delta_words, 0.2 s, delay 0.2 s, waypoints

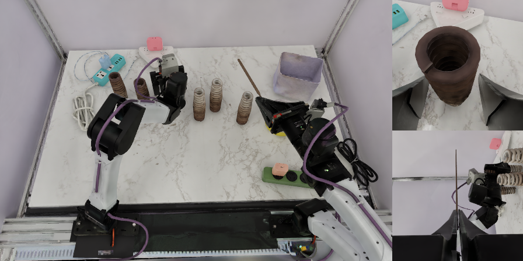R 175 634 453, -37 1 93, 1 100 -1, 3. L -121 847 709, -29 22 93, 96 1 29, 69. Camera 936, -1 87 49, 100 1 0

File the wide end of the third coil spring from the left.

R down 1 tipaway 0 close 3 L right 0 tipaway 0 close 52
